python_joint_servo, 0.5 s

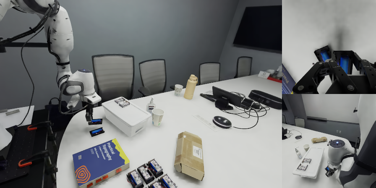R joints 29 39 -3 -140 22 180 23, 405 167 75, 1 0 -100, 32 95 0, 43. Camera 293 -611 664, 47 76 -45, 87 -49 8
arm.servo_j([0.509, 0.681, -0.049, -2.444, 0.379, 3.140, 0.405])
arm.gripper.move(0.043)

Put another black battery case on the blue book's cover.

arm.servo_j([0.379, 0.594, -0.081, -2.508, 0.537, 3.100, 0.544])
arm.gripper.move(0.002)
